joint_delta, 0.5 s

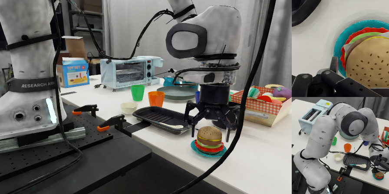R joints -23 30 -24 -132 31 157 78, 319 -399 37, -1 0 -100, 49 -87 0, 88. Camera -133 -615 296, 66 70 -28, 73 -68 0

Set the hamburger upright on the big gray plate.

R483498516501499502497501
